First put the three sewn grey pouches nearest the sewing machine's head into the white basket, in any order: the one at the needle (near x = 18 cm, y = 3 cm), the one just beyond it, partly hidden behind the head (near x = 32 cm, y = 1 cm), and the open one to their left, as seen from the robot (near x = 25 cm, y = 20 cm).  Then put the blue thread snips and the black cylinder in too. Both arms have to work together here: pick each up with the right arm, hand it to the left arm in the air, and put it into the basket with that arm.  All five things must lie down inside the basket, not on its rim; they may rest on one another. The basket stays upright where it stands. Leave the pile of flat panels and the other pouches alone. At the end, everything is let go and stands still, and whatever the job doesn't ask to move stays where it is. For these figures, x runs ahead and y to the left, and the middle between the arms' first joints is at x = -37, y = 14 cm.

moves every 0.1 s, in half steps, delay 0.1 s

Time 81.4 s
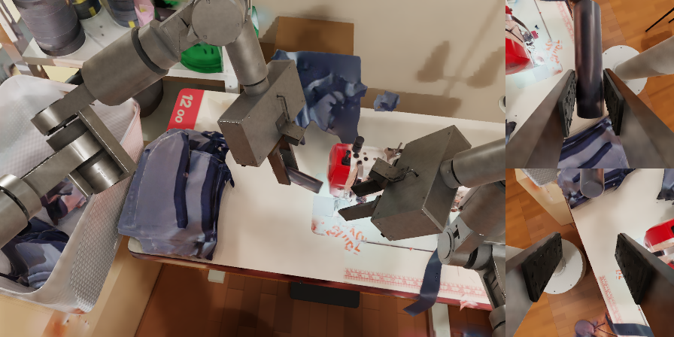C558 R538656332449584519551511586047e586665316 L513659345530590469450488414023e426626349

hold
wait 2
L491502507e492500503
L468510527502502498490e467508511
L433522554503506495490e433516522
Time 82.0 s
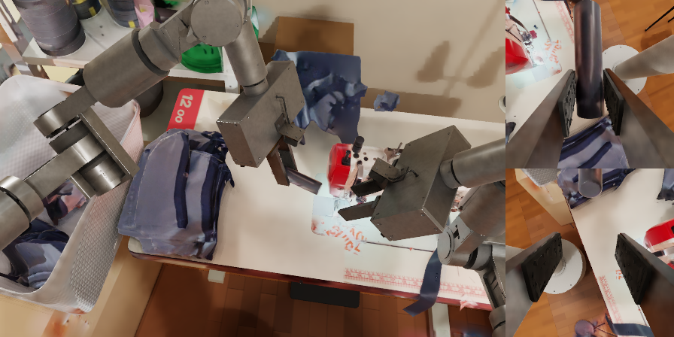C558 R538656332449584519551511586047e586665316 L511660347531590470449489415023e422628350

L400534574503508493490e399524527
L367544584503508491490e369528528
L339548587505510491490e343530519
L318550582507510491490e327526507
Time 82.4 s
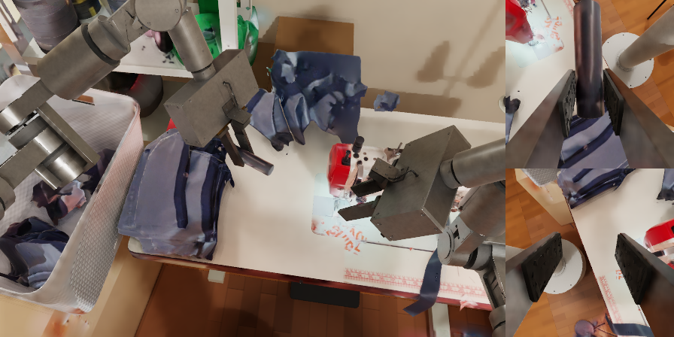C558 R538656332449584519551511586047e586665316 L484668364534589470441495419023e397632354

L302550568507510491490e317522491
L291546551507512493490e314514475
L293540535509512495490e320504458
L302532517509510495490e332496446
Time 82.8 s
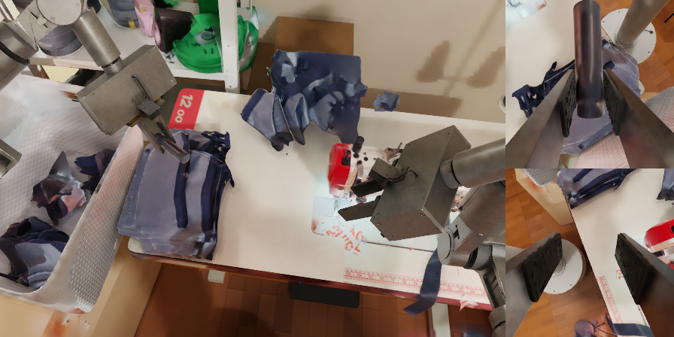C558 R538656332449584519551511586047e586665316 L443677375537589472433504426023e361635350

L316524501510510497490e347488438
L341516489508510499490e371482436
L370510483506508499490e398482442
L405506484504506499490e426484452
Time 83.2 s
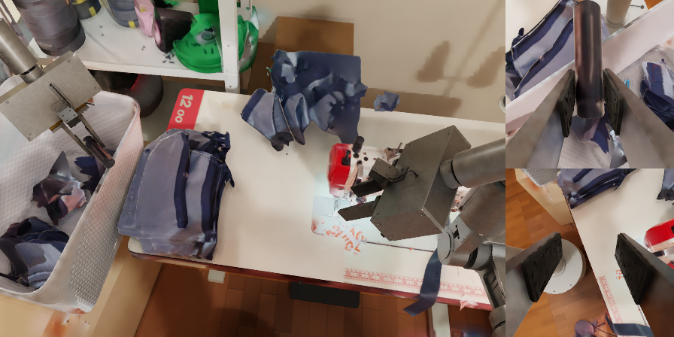C558 R538656332449584519551511586047e586665316 L409681374537589474428510432023e335633339

L444504490e457490470
L479502497e482498487
hold
hold
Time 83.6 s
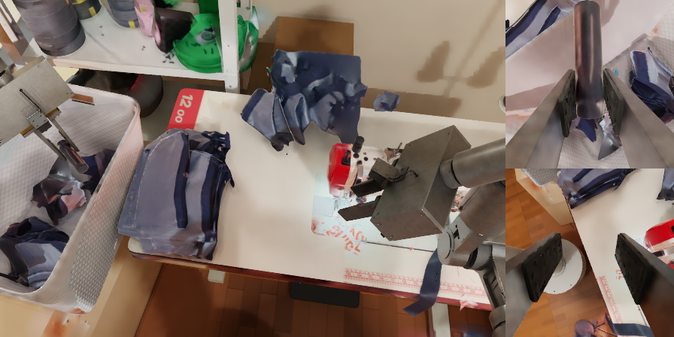C558 R538656332449584519551511586047e586665316 L402681373537590475427510432023e327632334

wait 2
L492532503504500501490e491512491
L471616510509504507490e478542477
L442708507516510514490e468570460
L421760483519520517490e459584443
